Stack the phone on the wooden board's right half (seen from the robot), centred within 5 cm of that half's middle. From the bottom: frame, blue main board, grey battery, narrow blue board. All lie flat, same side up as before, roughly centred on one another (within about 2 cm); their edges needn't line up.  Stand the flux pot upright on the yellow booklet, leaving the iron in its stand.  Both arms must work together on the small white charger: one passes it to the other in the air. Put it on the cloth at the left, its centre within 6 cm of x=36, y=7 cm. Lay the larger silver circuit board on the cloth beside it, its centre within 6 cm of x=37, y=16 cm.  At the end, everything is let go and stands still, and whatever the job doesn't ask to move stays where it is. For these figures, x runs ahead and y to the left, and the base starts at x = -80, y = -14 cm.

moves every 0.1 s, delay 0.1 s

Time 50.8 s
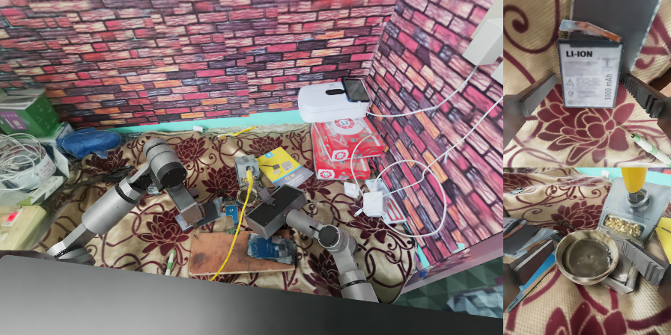C552 R496664351440548564573500568064e563629233 L452673333501600500562500422063e409623287 E507552

R500500500500500500484 L500500500500500500481
R500499500500500500484 L500499500500500500481
R500500500500500500484 L500500500500500500481
R501495498 L500495500
R502489497 L500489500
R503488497 L500488500
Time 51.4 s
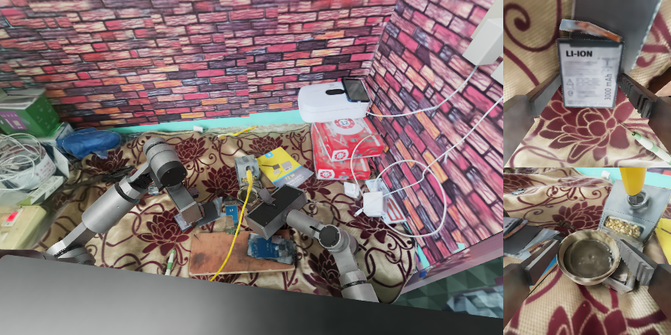C552 R496661350440548564573500569064e563629232 L451670333500600500562500422063e409623288 E507552

R502489497 L500488500
R501494498 L500493500
L500498501
hold
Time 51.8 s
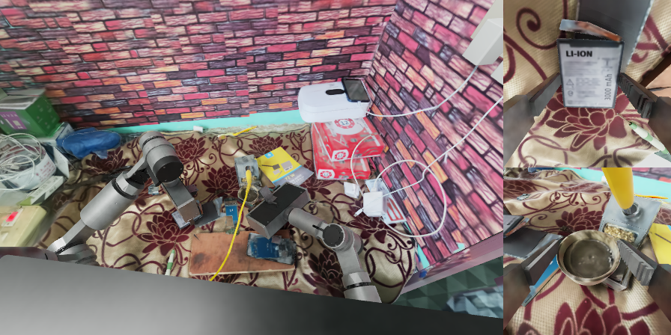C552 R497659349440548564573499569064e562628231 L451668333500600500562500422063e409622289 E507552

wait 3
R510496503500503500490
R520493505500505500490
R536491514500509500490
R550490522500514500490
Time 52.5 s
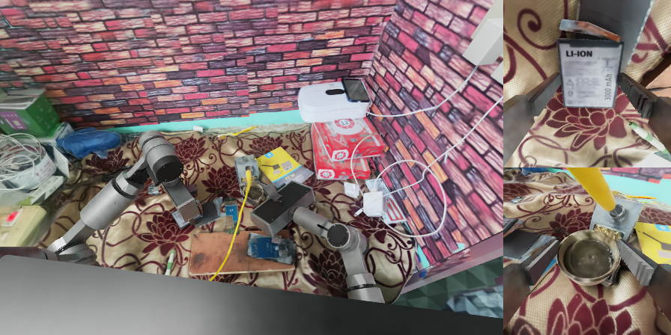C552 R508656354447548570580500560064e562628232 L451668333500600500562500422063e409622289 E507552

R549497537500517500490
R543504550500518500490
R530509556501516500490
R519514555501514500490
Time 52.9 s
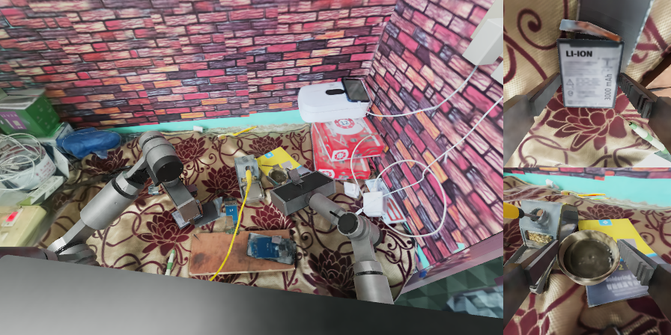C552 R524659372465548580591500540064e560626238 L451668333500600500562500422063e409622289 E507552

R511515539500510500490
R505511526500506499490
R501511512
R500510504
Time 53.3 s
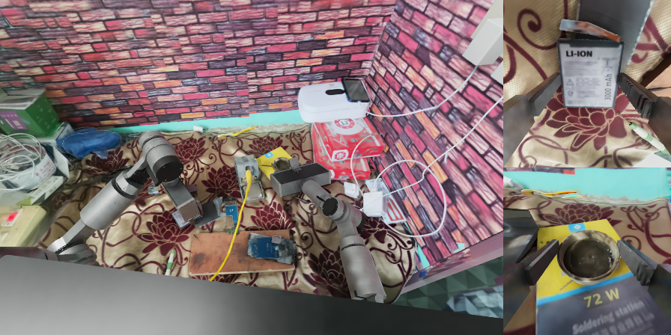C552 R527664384474548583595500530064e559623248 L451668333500600500562500422063e409622289 E507552

R501506501
hold
hold
hold
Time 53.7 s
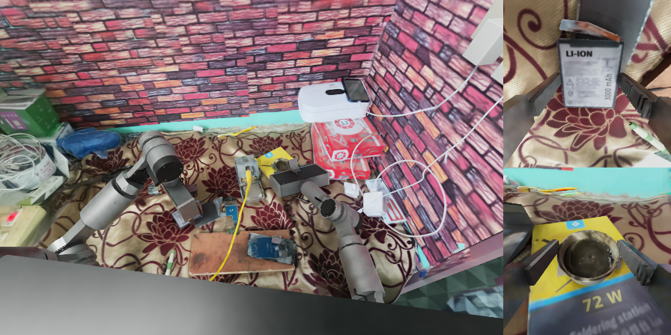C552 R527666384474548583595500530064e560623249 L451668333500600500562500422063e410622289 E507552

hold
R500499500500500500518 L504492494500501501490
R500498500501500501518 L507484489500503501490
R500498500500500500511 L514471481500505500490
L520461473500507500490
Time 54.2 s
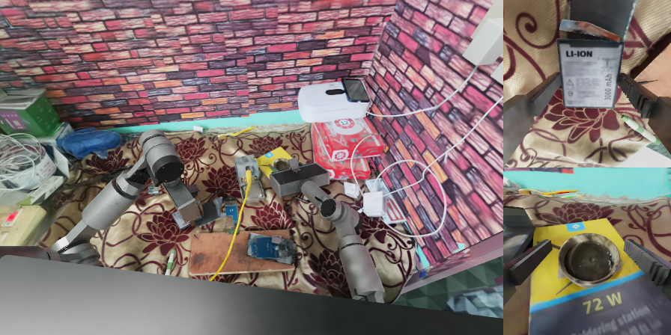C552 R527666385474548584595500530081e560623249 L454661328499600500559501419063e415621290 E507552

R501491497 L526456469500509499490
R502484494 L527455467500510499490
R509480488495497499500 L532456467500510500490
R516477483491495497500 L535459467500510500490
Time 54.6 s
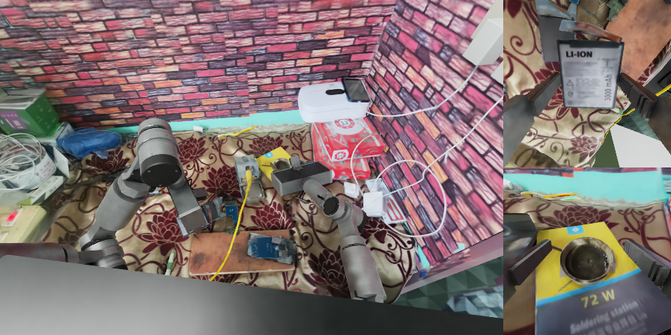C552 R529661382472551581595500532081e559622250 L466642315499600500548500412063e430617291 E507552

R531476475484492491500 L542465468500511499490e544479503
R541479469477488486500 L546472469500512499490e539477502
R549481468475486482500 L550485475500513500490
R554483467475485479500 L554497480500513500490
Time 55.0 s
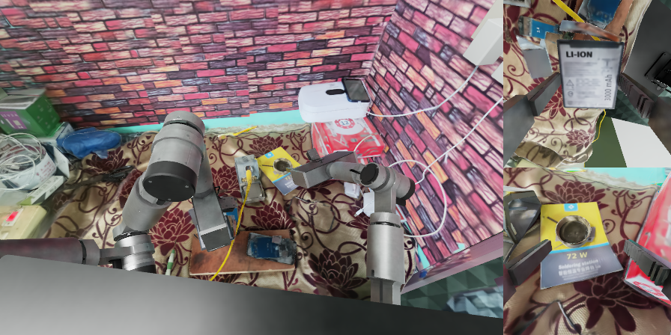C552 R548652367476582551586493551081e564617262 L489631301500600500529500404063e447609292 E507552

R557488469477484477500 L548511490500511500490
R558493473480483476500 L540521498500510500490e504490507
R555500480483482476500 L532528504500509500490e499495506
R555505485484482476500 L525532509500508500490
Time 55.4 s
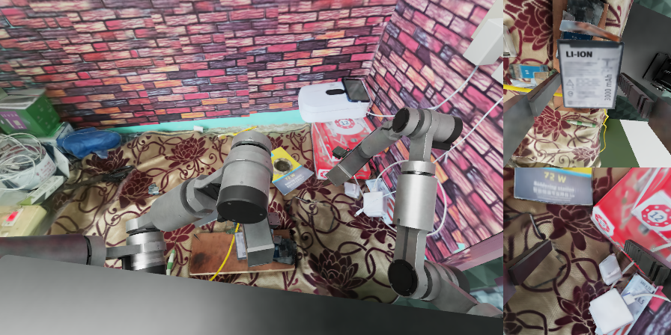C552 R569650357497597525567484572081e574611277 L505639300500600500515500401063e452605292 E507552

R542512492489486482500 L519540514500507500490
R530516499494490488500 L515546518500508500490
R516519501497495494500 L509539515500506500490e498511489
R506520502 L505531511500503500490e502513484
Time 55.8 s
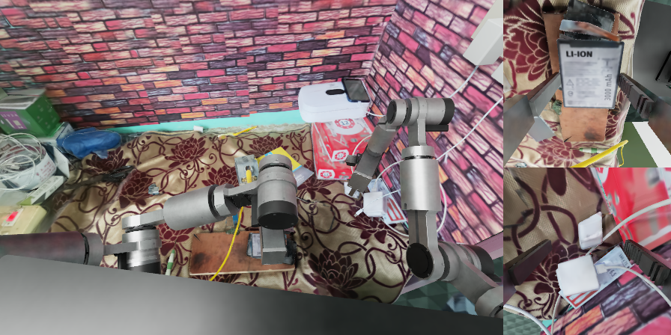C552 R583656356514598514552481583081e581608282 L510657307499600500504500400063e450606293 E507552

R502511502 L502523504
R500503500 L500514502
L500507500e502506491
Le503504491
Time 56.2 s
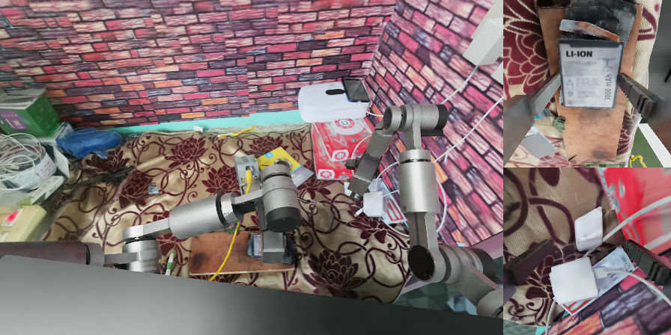C552 R584659356514598514552481583081e582609282 L511664308500600500503500400063e450610289 E507552

hold
hold
hold
R500500500500500500479 L500499500501500500530
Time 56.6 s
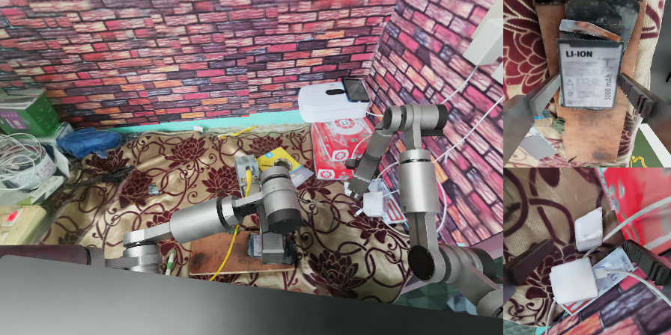C552 R584659356514598514552481584081e582609282 L511664308500600500503500400063e450611288 E507552

R500500500500500500479 L500498500501500500530
R501507501500501500488 L500499500500500500522
R503514502500502501500 L500499500500500500509e506503489
R504520503 L499490500500501500500e508503487
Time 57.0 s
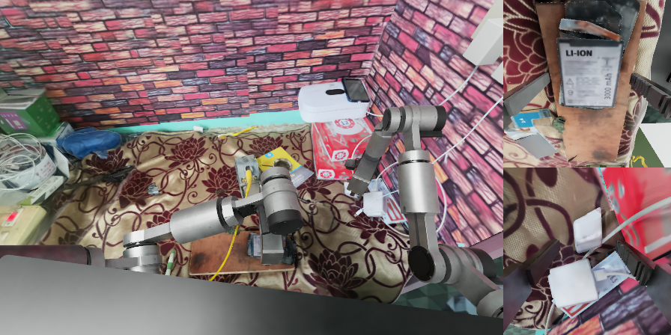C552 R585662357514598514553481583062e582610281 L511663309500600501503501400092e451611287 E507552

R504524503500501500500 L498482498500502499500
R502518502 L492465495501507496500
R502512501 L486452492502511495500
R501505501 L477446494502514493500
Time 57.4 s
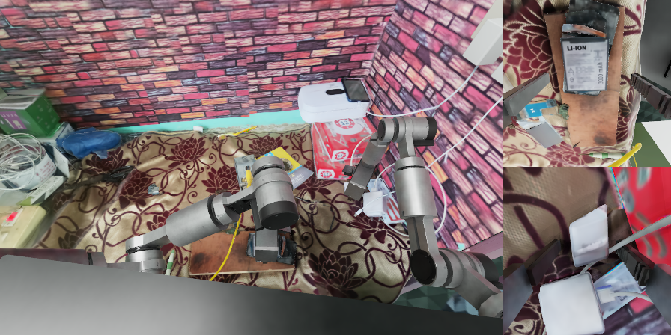C552 R586670358514598514553481582061e583611280 L509649306505600501493502400092e451611286 E507552

L470442496501517491500
L465454504500516490500e490498511
L465466510499515490500
L464483519497515491500
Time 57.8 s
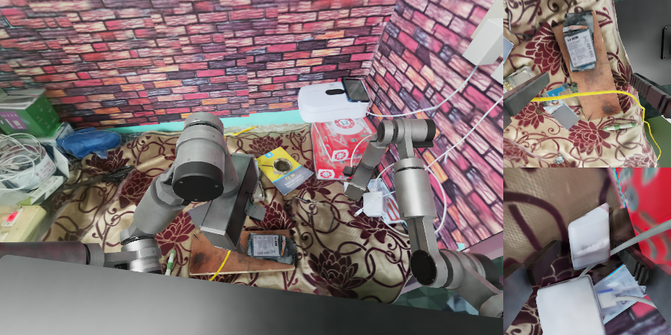C552 R586671357514598514553481582061e583611280 L493628307521598497465505406092e443610292 E507552

L465497527496514491500
L470517534494515492500e445505522
L476531540493517492500e441503521
L483542543493517493500
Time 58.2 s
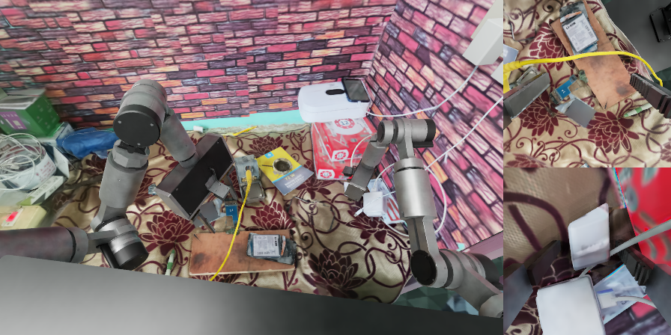C552 R586671357514598514553481582061e583611280 L482637322530593482442503419092e427610300 E507552

L490550545492517494500
L497549536493514495500
L501545527495510497500
L503535513497505499500
